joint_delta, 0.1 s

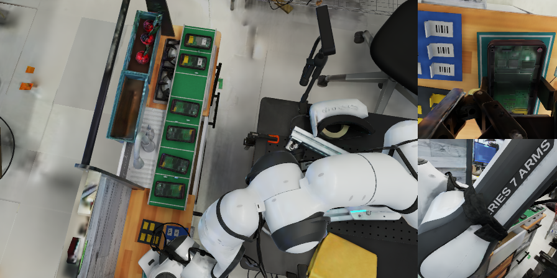R joints 18 69 16 -82 -44 153 53, 585 385 25, 14 2 -99, -15 99 0, 59. Camera 455 201 1291, 5 -24 -97, -98 -19 0

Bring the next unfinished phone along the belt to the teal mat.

R517512483519494510518460
